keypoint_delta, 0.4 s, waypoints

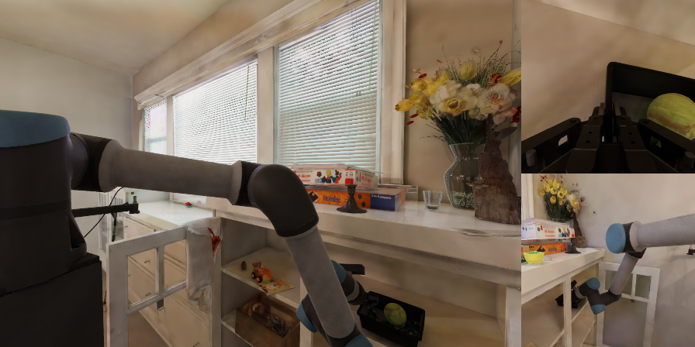R 374 491 741, 61 64 47, 74 -25 -63, 8. Camera 148, 0 3 100, 100 1 0

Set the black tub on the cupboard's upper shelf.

R504506505506498495494502505
